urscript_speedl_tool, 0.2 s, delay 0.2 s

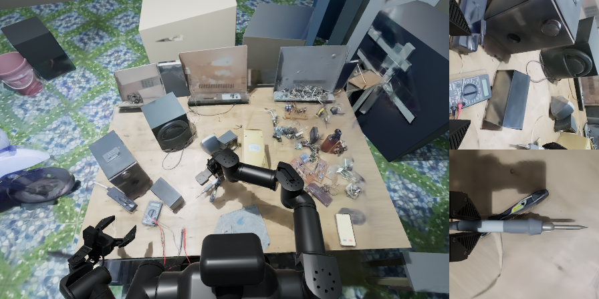R -31 1122 457, 3 100 3, -67 0 74, 18. L -441 1026 214, 30 58 76, 93 1 -37, 108. Camera 1182, 0 87 49, 100 0 0

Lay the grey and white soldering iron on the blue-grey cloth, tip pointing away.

speedl(in_tool([-0.013, -0.060, -0.028, -0.19, 0.16, -0.03]), a=5) # right
rq_move(247) # right
speedl(in_tool([0.000, 0.000, 0.000, 0.00, 0.00, 0.00]), a=5) # left
rq_move(0) # left
